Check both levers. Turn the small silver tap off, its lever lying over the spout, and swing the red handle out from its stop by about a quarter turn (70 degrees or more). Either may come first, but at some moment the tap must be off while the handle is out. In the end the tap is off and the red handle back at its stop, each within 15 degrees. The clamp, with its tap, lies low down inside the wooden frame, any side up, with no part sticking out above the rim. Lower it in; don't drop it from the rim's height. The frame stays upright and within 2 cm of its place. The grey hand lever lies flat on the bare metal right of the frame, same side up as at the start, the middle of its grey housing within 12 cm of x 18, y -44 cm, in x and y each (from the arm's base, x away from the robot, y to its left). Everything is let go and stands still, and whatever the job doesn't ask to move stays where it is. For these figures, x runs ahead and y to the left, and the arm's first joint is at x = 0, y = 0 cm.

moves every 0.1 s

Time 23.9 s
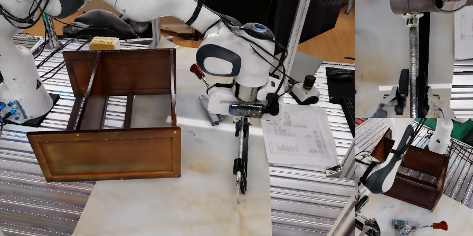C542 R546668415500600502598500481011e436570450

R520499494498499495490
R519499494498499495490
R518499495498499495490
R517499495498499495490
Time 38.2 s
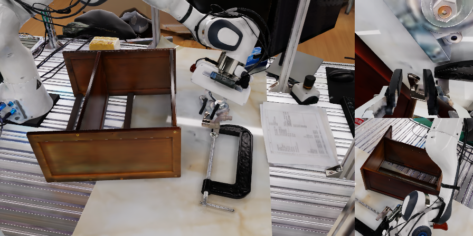C542 R524683453458580457589528465030e444577480

R500500501500500500495
R500500501500500500495
R500500501500500500495
R500500500500500500495
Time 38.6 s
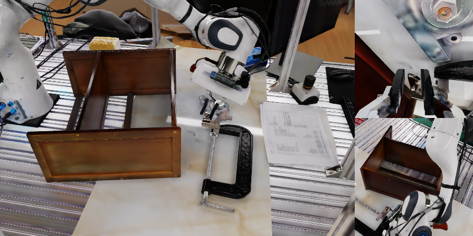C542 R524682453458580456589528465023e444577480

R500500500500500500495
R500500500500500500495
R500500500500500500495
R500500500500500500495
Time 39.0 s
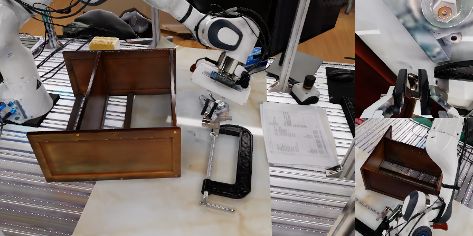C542 R524682453458580456589528465017e444577480

R500500500500500500495
R499500500500500500495
R499500500500500500495
R500498500504500499508
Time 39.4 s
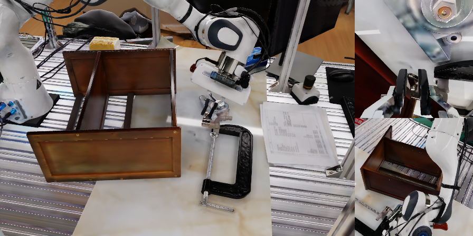C542 R524682453458580456589528465017e444577480

R500496500508500498500
R500493501516500497500
R500490501524500495500
R500487501529500494500
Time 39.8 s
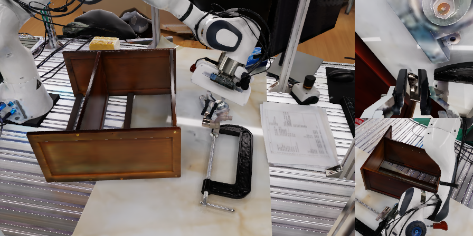C542 R524683453459584463590529466016e443574478

R499484500530500494500
R498482499530499494500
R498482498530499493500
R498482496529499493500
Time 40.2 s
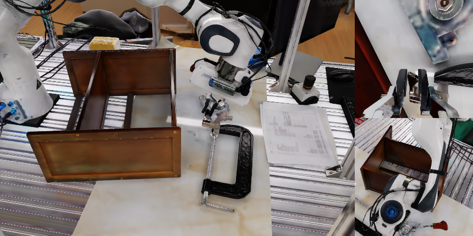C542 R524680454465593493591533475016e439568467

R497482495529498493500
R497483494529498493500
R497483493529498493500
R496484492528498493500
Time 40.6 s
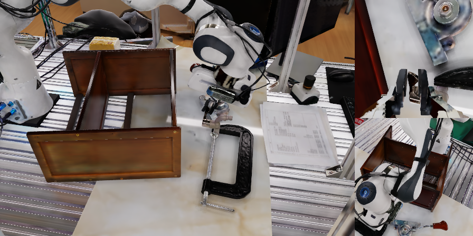C542 R524677453471593520593533484016e435565457

R496485490528498493500
R496486489528498494500
R495487488529498494500
R496488488530498494500
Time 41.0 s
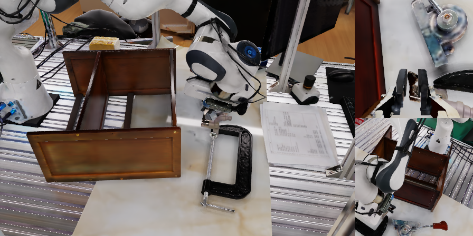C542 R523675451476588541595530491016e433565449

R498489489530498494500
R500491489531498494500
R501492489531498494500
R502493489531498493500
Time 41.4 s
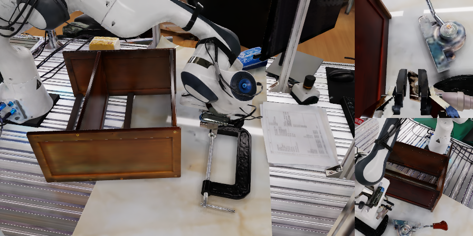C542 R521673448480573565597526500016e431571438

R502495488531499493500
R503496490524499494500
R502498490519499495500
R502499490515498496500
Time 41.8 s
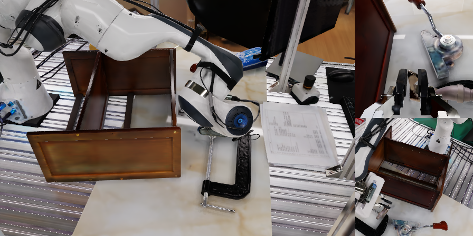C542 R521672446483558580597522505016e430580431

R502499488514498495500
R502499487514499495500
R502499487511499495500
R502500489508500496500
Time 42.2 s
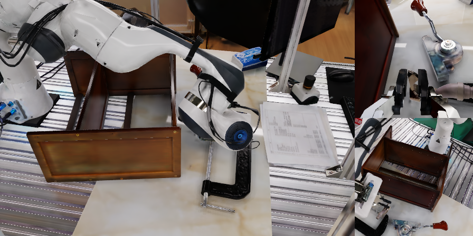C542 R521672445483551585598520508016e431585429

R502500490505500496500
R502500490504500497500
R502500490503500497500
R502500490503500497500
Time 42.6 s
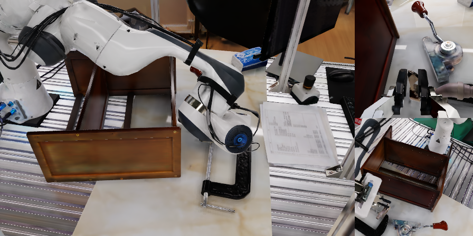C542 R521672445483549586598519508016e431587428

R502500491503500497500
R503500492502500498500
R503500494
R503500496
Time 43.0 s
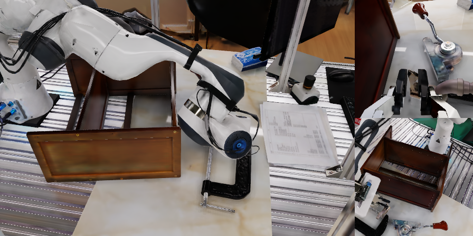C542 R521672444483547587598518509016e430589427

R503500496
R503500496
R503500496
R503500496499500498524
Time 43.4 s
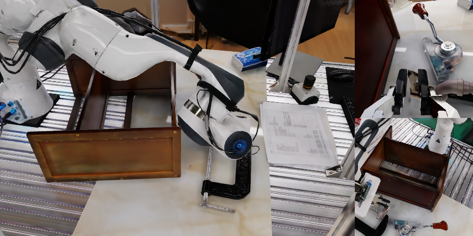C542 R521672444483547587598518509021e431589427

R503500496499500498524
R503500497499500498514
R502498499
R501498501
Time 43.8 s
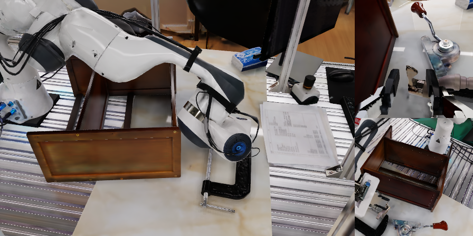C542 R522672442485547587598517508039e430590427

R500498502
R500498502
R500489497
R500479491
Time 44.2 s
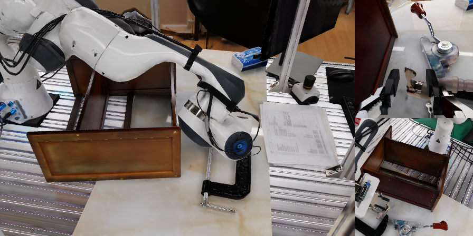C542 R522672443485548587598516508039e431590427

R507471481494501500509
R511465473488502501509
R515472472481503502508
R518481475476504502500
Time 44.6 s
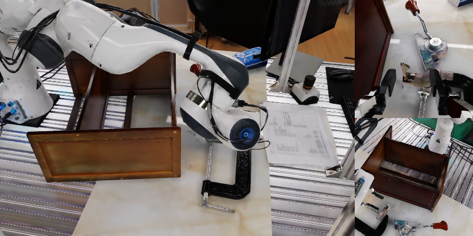C542 R527664434489557581599513504050e430587428

R521493479473504502506
R523501482471504501505
R522504482471505502506
R521504481471505501500
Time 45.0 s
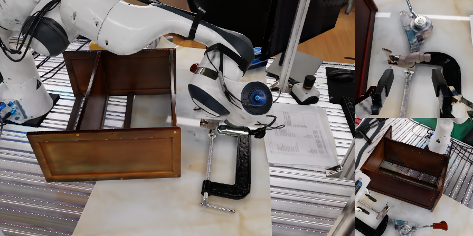C542 R536664428493577563599511497057e432582433

R519503479471506501506
R518502478471506501500
R517502477471506501506
R516502477472507501500
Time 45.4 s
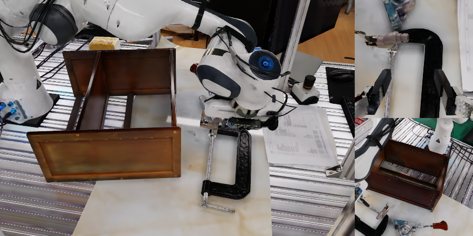C542 R543666422497591542599507491063e435580438

R516505477472507501506
R516507477472507501500
R514519479474507501505
R512527482478506501500
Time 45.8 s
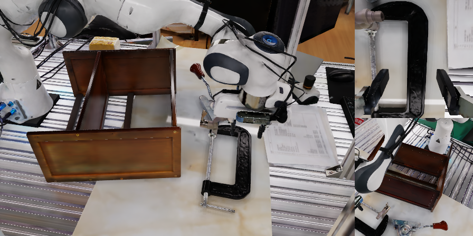C542 R551669415500599513599502485070e438580445

R509531485483505501500
R504534489489505501500
R501531491493504501500
R499525492496504501500
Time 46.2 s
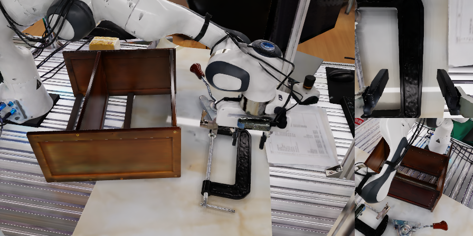C542 R552679414501600504599500483071e441584448

R499519493497503501500
R499514494497503501500
R500511495497503500500
R501509495497503500500
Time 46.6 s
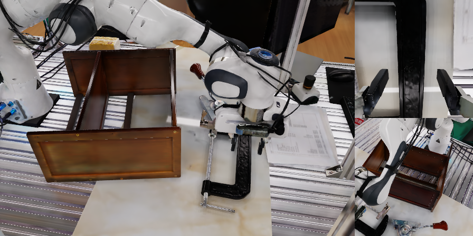C542 R552684413501600503599500483071e441586448

R500509495498503501500
R499510495498503501500
R500510495498503501500
R500507495497503501500
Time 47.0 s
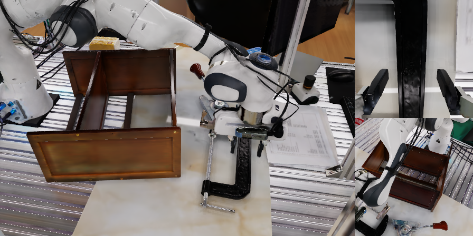C542 R552686413501600503599500483071e442588447

R501504495497503501500
R501502495497503501500
R501500495497503501500
R501500495497503501500
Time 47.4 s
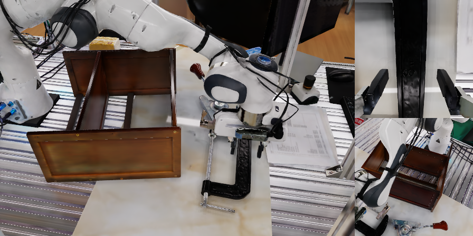C542 R552687413501600503599500483071e442588447

R500500495498503501500
R500501497498503501500
hold
hold
